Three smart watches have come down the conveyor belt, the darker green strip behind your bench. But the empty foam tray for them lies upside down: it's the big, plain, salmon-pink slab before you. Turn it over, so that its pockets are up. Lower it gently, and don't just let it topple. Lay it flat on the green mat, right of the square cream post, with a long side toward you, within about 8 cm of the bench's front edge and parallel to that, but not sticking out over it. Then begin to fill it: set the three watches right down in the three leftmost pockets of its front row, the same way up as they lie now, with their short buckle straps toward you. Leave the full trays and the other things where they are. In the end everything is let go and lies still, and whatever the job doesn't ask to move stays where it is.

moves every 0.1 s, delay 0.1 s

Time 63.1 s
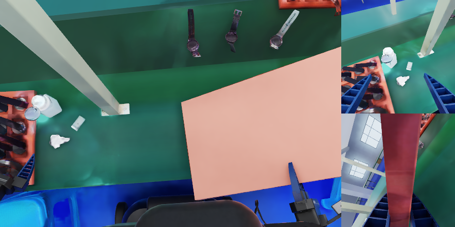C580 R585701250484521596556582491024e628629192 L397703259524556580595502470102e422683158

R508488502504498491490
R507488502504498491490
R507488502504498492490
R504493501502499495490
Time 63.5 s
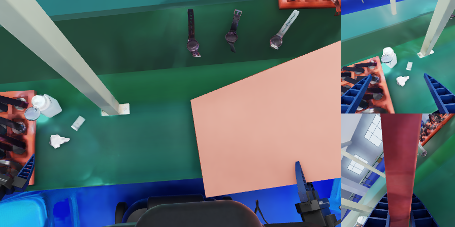C580 R588696251484517597566575498024e628626195 L397703259524556580595502470102e422683158

R504493501501499494490
R506490501502498492490
R507488501503498491490
R507488501503498491490
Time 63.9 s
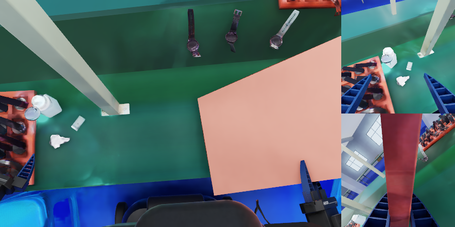C580 R590692251483515597574567503024e629623198 L397703259524556580595502470102e422683158

R504493501501499495490
R503492501501499495490
R505489501502499491490
R507488502502499490490
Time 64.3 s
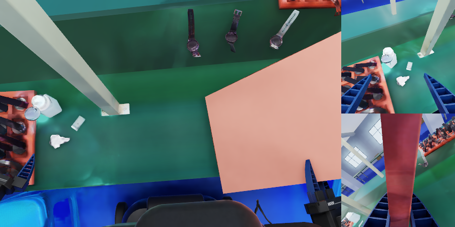C580 R592688252483513598580559506024e628620201 L397703259524556580595502470102e422683158

R506489502501499491490
R506489501501498490490
R506488501501498489490
R506488500500499488490
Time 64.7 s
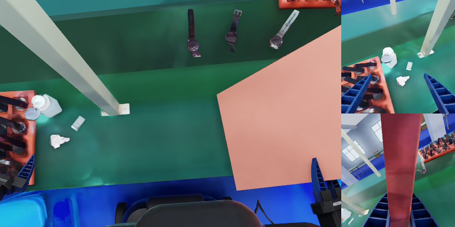C580 R594682253482512598588546510024e628616207 L397703259524556580595502470102e422683158

R505493500500499492490
R505493500500499491490
R507490500501498485490
R506493500501499489490
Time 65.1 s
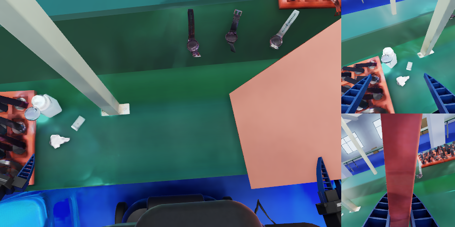C580 R596678253482513597594530513024e627613212 L397703259524556580595502470102e422683158

R506495499501499488490
R507493499502498482490
R507495499502498481490
R506498499502499482490
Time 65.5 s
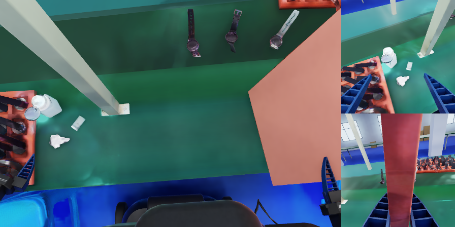C580 R598675253482513597598508517024e626611215 L397703259524556580595502470102e422683158

R505502498502499481490
R505503498502499481490
R505507498502499482490
R504510498502499481490
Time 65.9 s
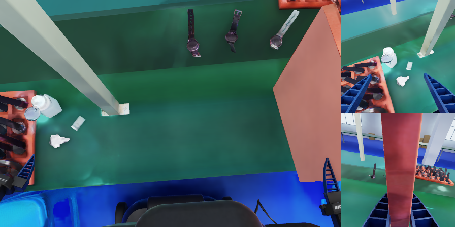C580 R599676253484514598596480519024e626612214 L397703259524556580595502470102e422683158

R504512498502499482490
R503514498502500484490
R503511498502500488490
R502511498502500490490
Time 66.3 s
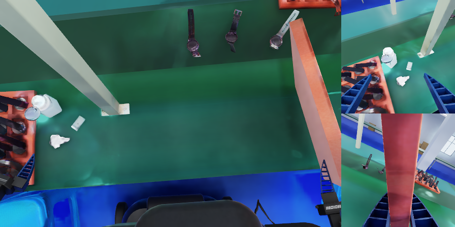C580 R600681252486513598589458519024e628615208 L397703259524556580595502470102e422683158

R502514498501500488490
R502515498501500488490
R502509499501500493490
R502509499500500493490
